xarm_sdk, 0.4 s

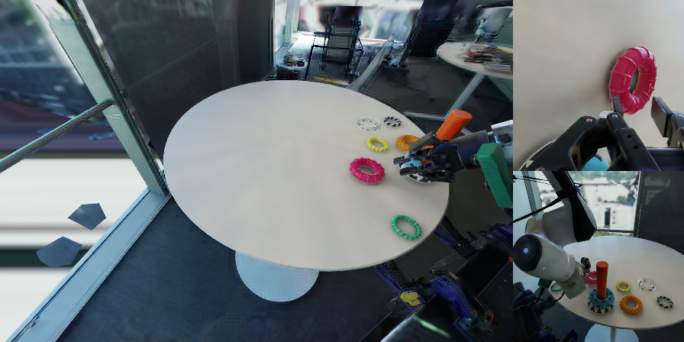R 432 -37 65, 62 35 -71, 62 34 71, 35. Camera 279 494 462, 60 -34 -72, -50 -87 0
arm.set_servo_cartesian([431.8, -37.0, 65.0, 134.9, -0.1, 119.2])
arm.set_gripper_position(339)

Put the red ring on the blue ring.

arm.set_servo_cartesian([450.6, -27.4, 40.2, 134.9, -0.1, 119.4])
arm.set_gripper_position(347)
